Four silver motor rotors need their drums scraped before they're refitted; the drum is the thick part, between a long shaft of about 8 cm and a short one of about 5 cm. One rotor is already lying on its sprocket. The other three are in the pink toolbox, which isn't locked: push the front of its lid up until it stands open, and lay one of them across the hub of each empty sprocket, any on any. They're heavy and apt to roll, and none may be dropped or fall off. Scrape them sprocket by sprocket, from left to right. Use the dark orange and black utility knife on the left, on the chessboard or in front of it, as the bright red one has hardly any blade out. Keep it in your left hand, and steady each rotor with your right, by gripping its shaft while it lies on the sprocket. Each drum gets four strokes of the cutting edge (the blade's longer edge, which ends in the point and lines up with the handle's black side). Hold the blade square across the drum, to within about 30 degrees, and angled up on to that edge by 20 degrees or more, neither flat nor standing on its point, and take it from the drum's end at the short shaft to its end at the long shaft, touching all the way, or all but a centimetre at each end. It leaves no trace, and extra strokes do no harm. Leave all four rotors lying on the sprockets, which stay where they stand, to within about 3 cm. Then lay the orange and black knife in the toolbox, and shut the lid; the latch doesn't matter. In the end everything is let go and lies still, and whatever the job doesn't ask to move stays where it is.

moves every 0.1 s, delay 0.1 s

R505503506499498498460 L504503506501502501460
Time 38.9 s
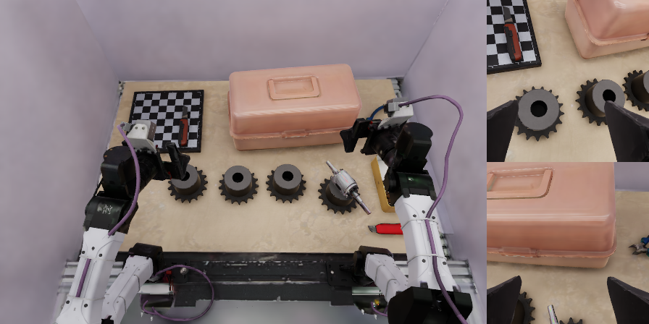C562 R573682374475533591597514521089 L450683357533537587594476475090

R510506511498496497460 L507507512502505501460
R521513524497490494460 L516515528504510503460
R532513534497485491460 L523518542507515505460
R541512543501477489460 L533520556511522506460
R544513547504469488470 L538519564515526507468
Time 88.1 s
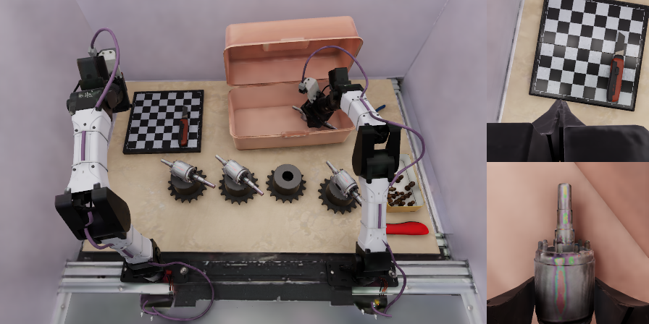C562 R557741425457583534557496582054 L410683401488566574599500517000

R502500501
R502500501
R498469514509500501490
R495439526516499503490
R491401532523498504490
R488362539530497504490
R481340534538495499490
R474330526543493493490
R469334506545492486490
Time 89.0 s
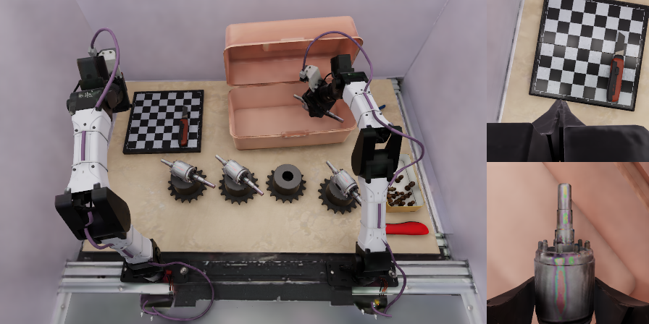C562 R557730428458583538557492582054 L410683401488566574599500517000

R466329490545493481490
R466319483549496483490
R470312478553499486490
R476317470553505492490
R480325466552510497490
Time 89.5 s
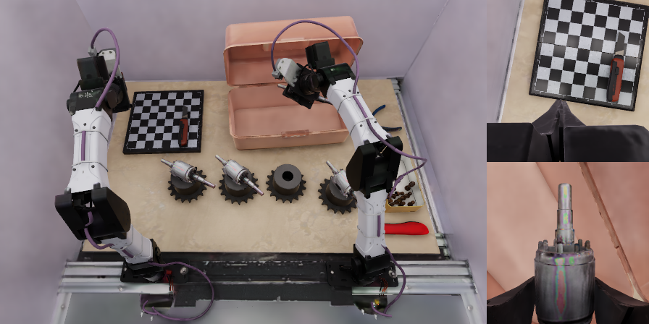C562 R541700420473580553538458582054 L410683401488566574599500517000

R481343459549516506490
R481357454546521515490
R483383446539526526490
R486402442533531535490
R493428445524534542490
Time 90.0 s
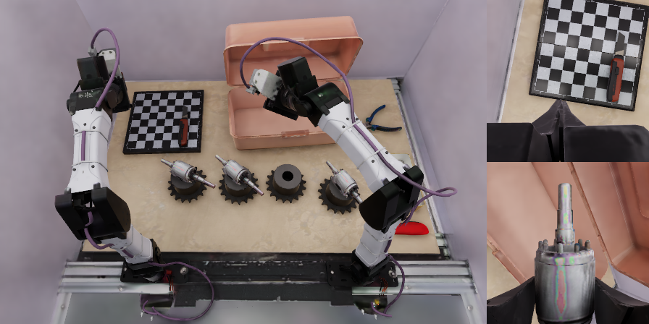C562 R528680396482570569538440570054 L410683401488566574599500517000

R499449451517535546490
R503471463510533549490
R503488473505531549490
R497494493507525552490
R484495508511519555490
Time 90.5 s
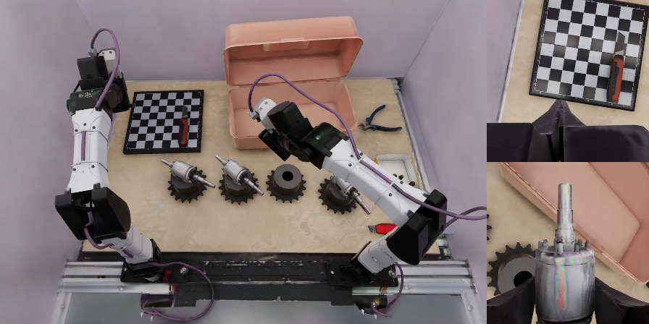C562 R526694370485575565570462560054 L410683401488566574599500517000

R474490522516513553490
R468481531519509548490
R469468532519507537490
R473460531518505528490
R478455529516504521490
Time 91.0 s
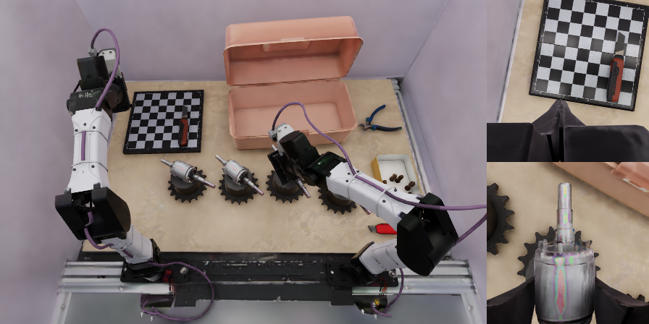C562 R527720362475579555585491552054 L410683401488566574599500517000

R483460527515504516490
R488468523512504512490
R491476519509504510490
R493481517507504508490
R495485514506504507490
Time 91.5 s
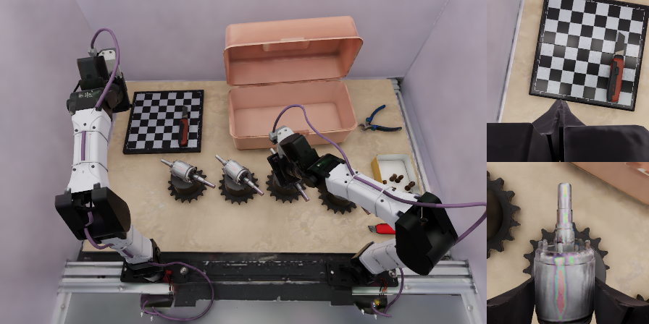C562 R526723360473581552585495552054 L410683401488566574599500517000

R496485514506504506490
R496484514506504506490
R500492508502504503490
R505502501498504500490
R505502501498504501490
R505502502499504501490
R505501502499504501490
R505501502499504501490
R505502501499504501490
R505501502499504501490
R504501501499504500490
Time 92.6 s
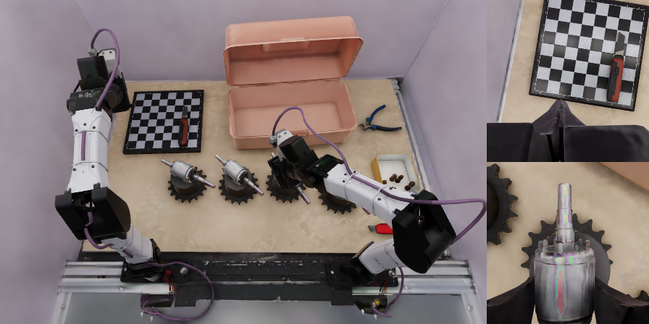C562 R527725359474583549585495553054 L410683401488566574599500517000

R504501501499504500490
R504501501499503500490
R504501501499503500490
R504501501
R504501501
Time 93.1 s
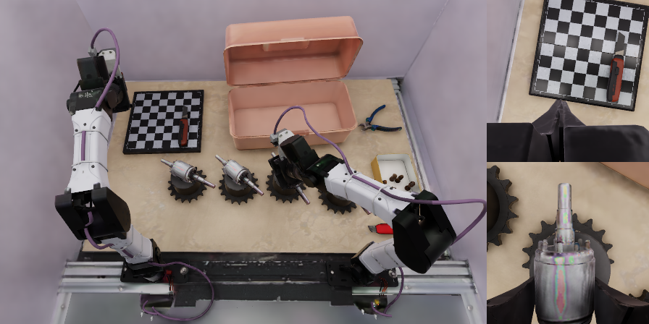C562 R527725359474583549586497551054 L410683401488566574599500517000

R503501501
R503501501
R503501501
R503501501
R503501501
R503501501500501498514
R503501501500501498505
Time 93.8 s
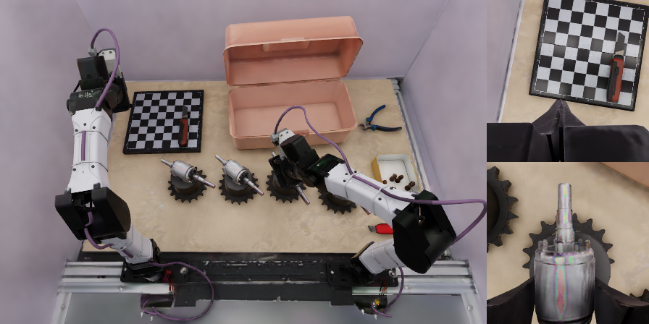C562 R527725359474583549586498551054 L410683401488566574599500517000

R503501501500500498505
hold
R500500500501498498500
R500500500501498498500
R500500500501498498500
R500500500501498498500
hold
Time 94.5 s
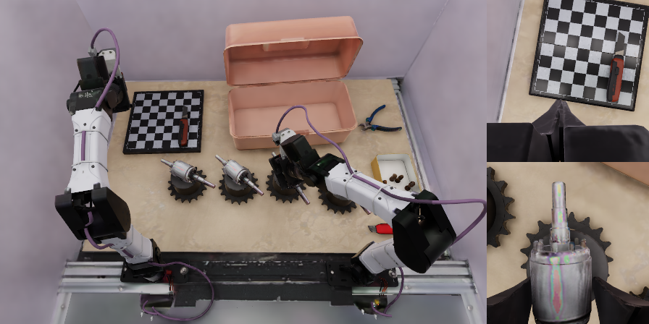C562 R528725359475583549587498549059 L410683401488566574599500517000

hold
hold
hold
hold
hold
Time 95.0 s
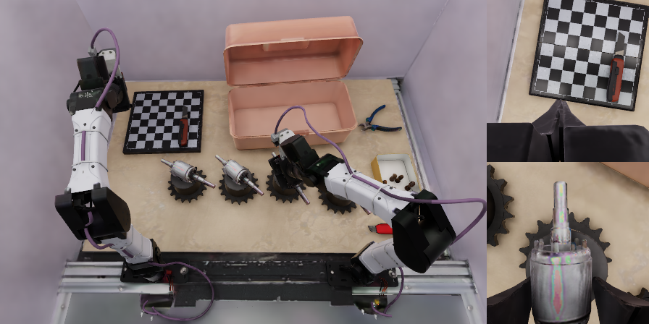C562 R528725359475583549587496550059 L410683401488566574599500517000

R500500500500500500530 L505506502501501500540
R500500500500500500530 L510512505502502500540
R498492499502499503522 L521528512504503500540
R495484497503498507500 L532539516505505500522
R495470495507498510500 L541546523509505500519
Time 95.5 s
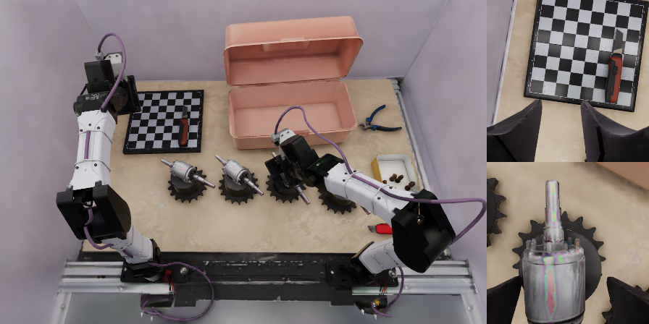C562 R529726360478584551587493549089 L414690403490567574599499514045

R495455493511498513500 L544544529513505500510
R495450492513497515500 L543542534516504500500
R495454492512497514500 L541542537517503500500
R496468492508497511500 L536542536516502500500
R495480493505497509500 L532541533514501499500
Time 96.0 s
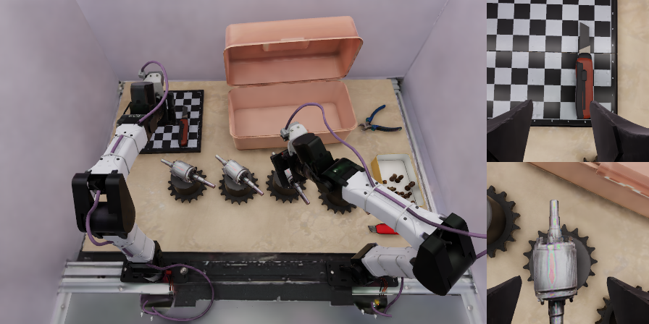C562 R530711359470573562587495548089 L433712410499562579600499502059

R494490494502497506500 L520534526512500499500
R494494494501497505500 L510527520511498499500
R493496495501497505500 L502519513508497500500
R494496495501497505500 L498515508506497500500
R494496495501497505500 L497508506505497500500
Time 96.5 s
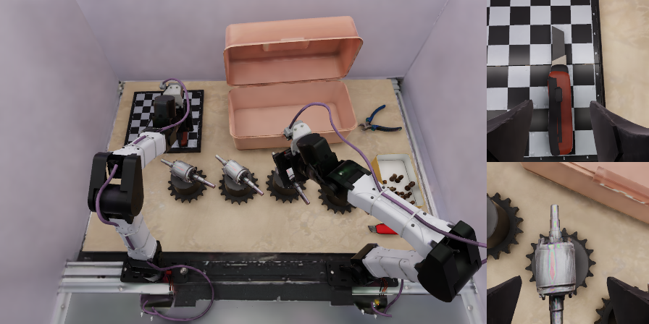C562 R530708359468571563588496548089 L441727416502555583600498498059

R493495496501497505500 L497505503504497500500
R493494497501497505500 L497504501502498500500
R493494498501498505500 L497505500
R494496499501499504500 L496506499
R495498500 L497507498
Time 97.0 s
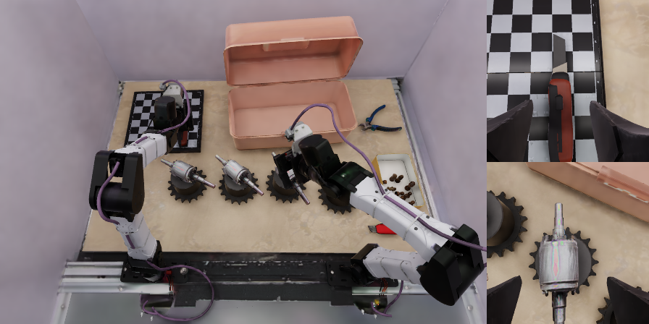C562 R530707357466570563587498550089 L441727418502552586600498499059

R496499501 L498507498
R497499501 L498505498
L499503499
hold
hold
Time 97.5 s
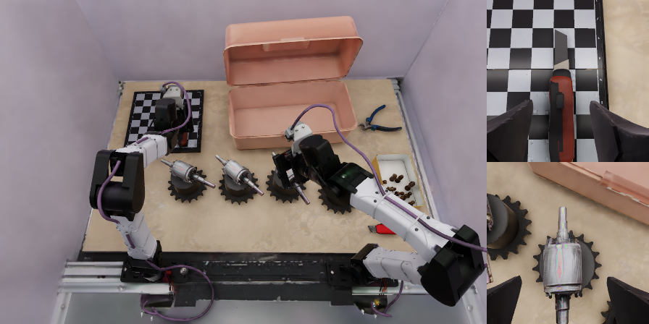C562 R529707358464568564586499550089 L441729417501552585600498500059

hold
hold
L500507502498499500500
L500515504497499500500
L500526508495499500500
L500529512494499501500
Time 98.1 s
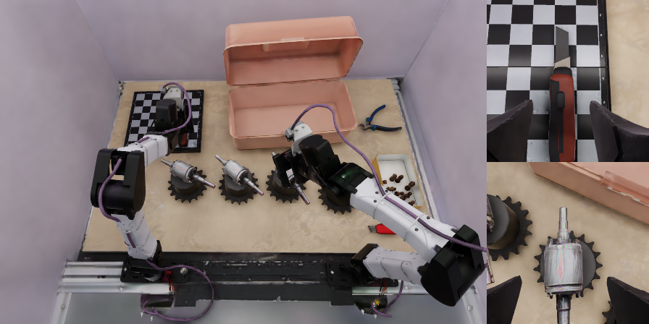C562 R529707358463568564587500550089 L440730417500553585600498501059

L500521515496499500500
L501507517
L500498513
L500498508
L500498506
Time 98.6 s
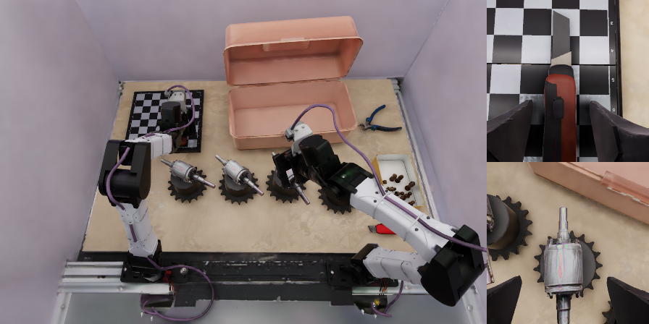C562 R529707358463568564587500550089 L441741420499558581600499502059

L500498505
L501498505
L500498504
L500498501
hold
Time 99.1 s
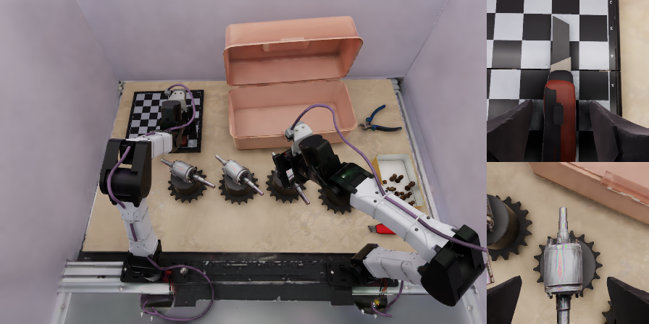C562 R529707358464568564587500550089 L441741421499558581600499502059

hold
hold
hold
hold
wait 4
R494494500502497500460 L500499500499500501460
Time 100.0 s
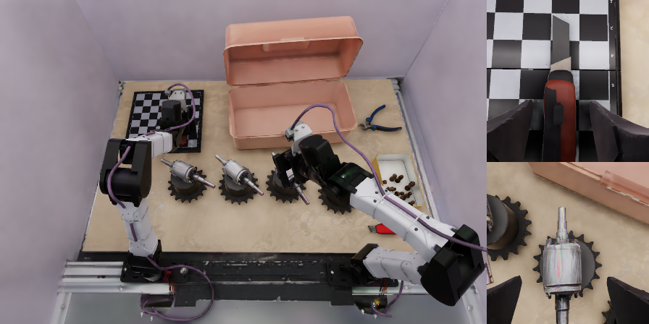C562 R529707358464568564587500550089 L441741421499558581600499502059

R487488499504495500460 L500499500499500501460
R470474498510489500463 L500499500500500500460
R455461498515485500489 L500499500500500500470
R436453498521482500494 L500490500500500500470
R423451500525481500500 L500482500500500500470
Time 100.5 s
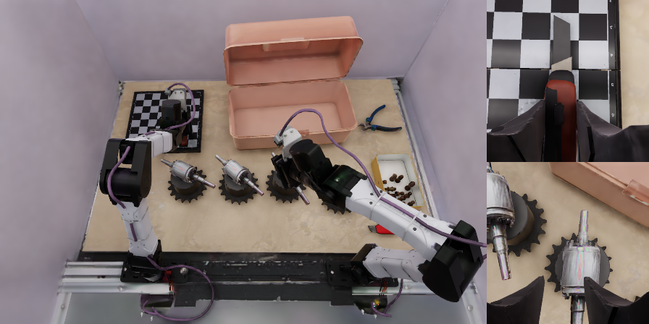C562 R520705354458566562580495560041 L441741421499559581600499502031

R417464498526481499500 L500461500
R416476496526482498500 L500442500
R418488497525482498500 L500423494502502495490
R419492497524481500500 L500414487502504491490
R426496502519482503500 L501421466497508482490
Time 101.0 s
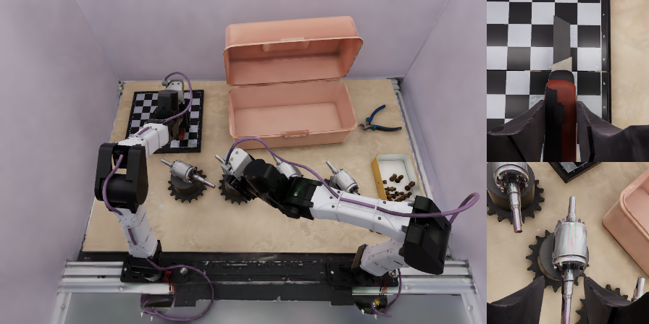C562 R490705347444557561558474577040 L440727420500561579600498502031

R433498505514484506500 L503432450492512475490
R449499508509488509500 L508446435490515468490
R459501506506490510500 L514452427490516465490
R471497504505493510500 L521460420493516463490
R480496503504495509500 L525468414494516461490
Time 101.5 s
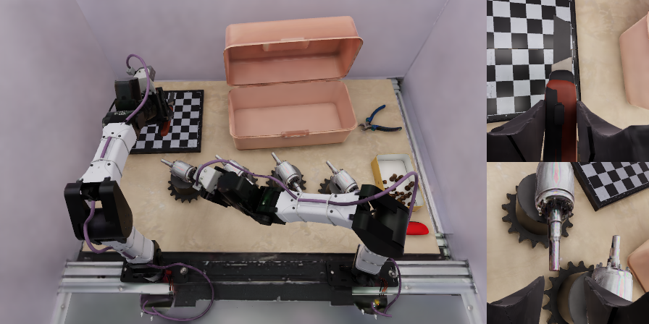C562 R473715348436552557545465582040 L437699403524559577595470494031

R487494501503496507500 L527485408495515460490
R491493500502497505500 L526493409496514460490
R492492500502497504500 L526507414496513460490
R493492500502497504500 L526513420496513460490
R493493500502497503500 L524521432496513463490
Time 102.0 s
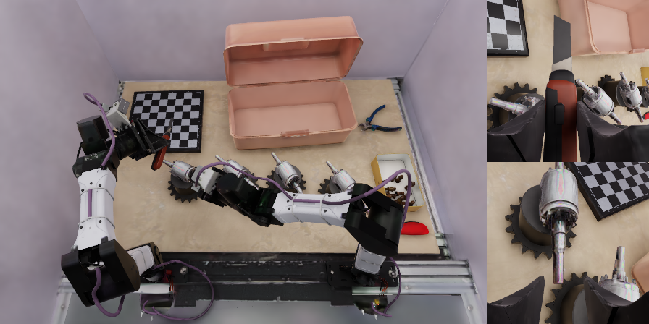C562 R470715348433548557545465582040 L440693370552545573573433489031

R494494500501497503500 L521523442495513465490
R495495500501498502500 L515521461495511471490
R497497500 L508519475494508475490
R498498501 L505514487495506482490
L502512492495504486490
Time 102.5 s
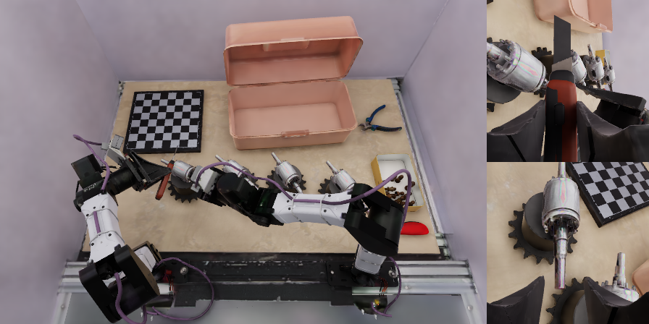C562 R469714348431546556544465583040 L441701354567531567546412494031

L505507493498504490490
L506504493499504492490
L507502493500504494490
L507502494500504494490
L507502494500504494490
